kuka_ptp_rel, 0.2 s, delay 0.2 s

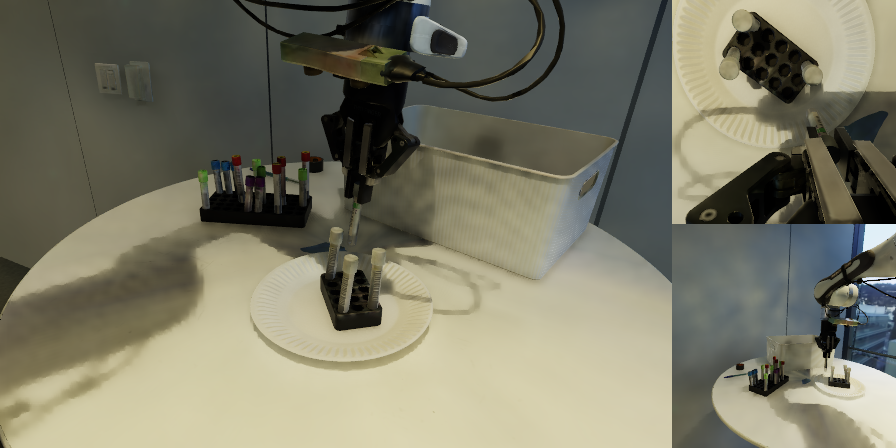R joints -5 -9 -17 -122 0 109 -4, 453 -178 133, -6 9 -99, 31 95 7, 16. Camera -57 -355 346, 83 34 -44, 39 -92 3

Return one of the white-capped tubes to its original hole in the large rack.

PTP_REL {A1 1.21, A2 1.35, A3 1.81, A4 1.21, A5 -0.09, A6 1.18, A7 4.79}
GRIP(0.1)
